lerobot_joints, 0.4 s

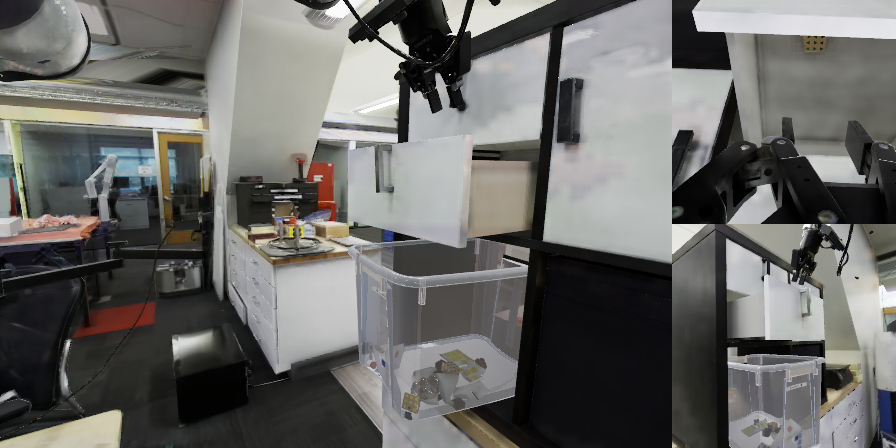R joints 7 6 -12 -72 2 106 -4, 676 -44 626, 45 -2 -89, 3 100 -1, 43. Camera 234 -457 504, 48 87 -15, 88 -48 1
{"j1.pos": 7.0, "j2.pos": 6.1, "j3.pos": -12.1, "j4.pos": -72.3, "j5.pos": 2.0, "j6.pos": 105.5, "j7.pos": -3.6, "grip.pos": 49}

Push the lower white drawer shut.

{"j1.pos": 7.8, "j2.pos": -22.2, "j3.pos": -10.1, "j4.pos": -114.5, "j5.pos": -3.7, "j6.pos": 131.4, "j7.pos": -0.8, "grip.pos": 48}
